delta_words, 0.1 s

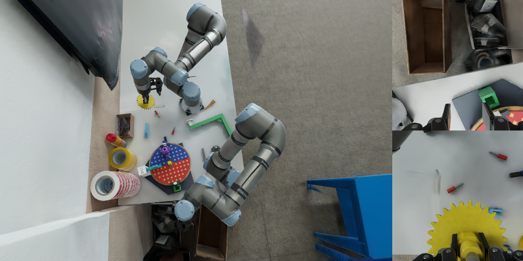R -287 1130 500, -10 99 -5, 14 -3 -99, 28. L -48 1158 -85, -1 100 0, -99 -1 10, 41. Camera 1429, 0 96 26, 100 0 0

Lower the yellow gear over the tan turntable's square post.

R right 1 up 4 near 26 tipaway 0 close 28 L right 0 tipaway 0
